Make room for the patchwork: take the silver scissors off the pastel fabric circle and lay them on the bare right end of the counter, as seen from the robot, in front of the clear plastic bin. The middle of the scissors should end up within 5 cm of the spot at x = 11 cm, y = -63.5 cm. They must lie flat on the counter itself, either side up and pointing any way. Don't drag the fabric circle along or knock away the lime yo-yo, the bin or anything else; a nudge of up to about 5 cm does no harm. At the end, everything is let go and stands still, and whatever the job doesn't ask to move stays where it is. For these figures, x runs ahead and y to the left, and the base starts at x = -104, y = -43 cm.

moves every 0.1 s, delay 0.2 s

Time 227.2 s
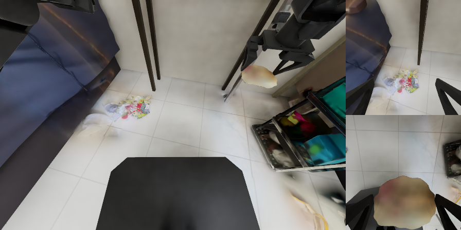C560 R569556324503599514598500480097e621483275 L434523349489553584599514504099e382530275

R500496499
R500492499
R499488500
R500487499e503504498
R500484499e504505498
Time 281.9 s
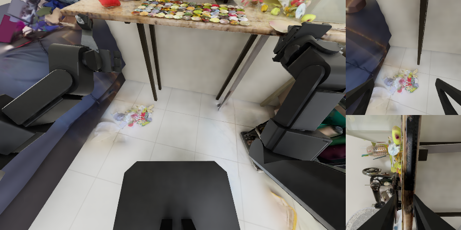C559 R599535359521501598500600500027e594588262 L435557351489553584599514503099e385551267

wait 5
R501497501500499500487
R502496502500499500487
R502497501500500500489
R502496501501500500495
R501495501
R502494501
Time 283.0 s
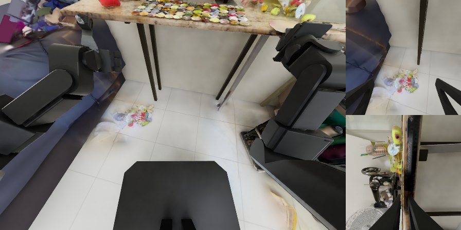C559 R599535359520502598500600498010e594587262 L435557351489553584599514503099e385551267

R502495500
R503495500
R503495500
R503495500
R503495500
R503495500
R503495500
R503495500
R503495500
R503495500
R503495500
R503495500
R502495498
R502495495
R501495495
R501496497
R500496497
R500496497
R500496497
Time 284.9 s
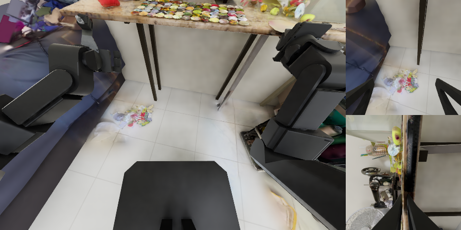C559 R599535359520501598500600499008e595587262 L435557351489553584599514503099e385551267

R500496497
R500497497
R500498498
hold
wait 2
R500500500
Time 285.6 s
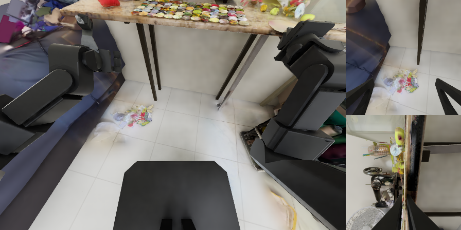C559 R599534358520500598500600500008e595587262 L435557351489553584599514503099e385551267

R500500500
hold
hold
hold
hold
hold
hold
R500501500
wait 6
